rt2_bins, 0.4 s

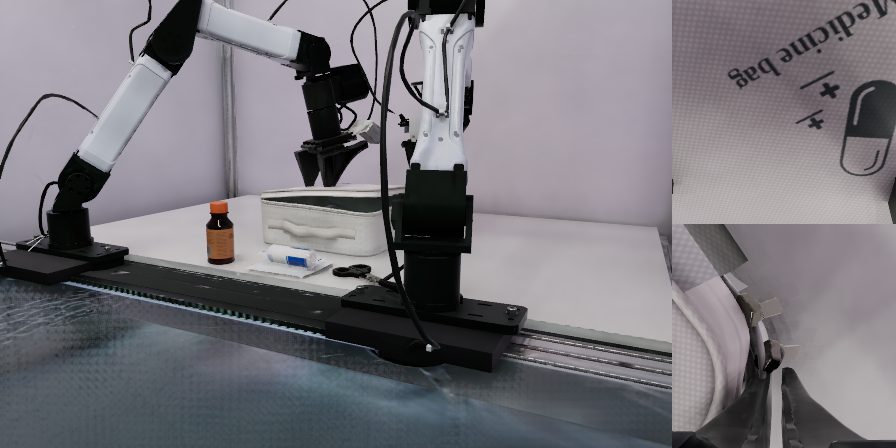R 459 -127 80, 45 56 -70, 77 -64 -1, 0. L 359 38 107, 19 -14 -97, -60 -80 0, 85. Camera -570 -490 237, 87 46 -19, 47 -88 0

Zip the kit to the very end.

0 128 128 128 128 129 127 255 128 128 128 129 128 128 1
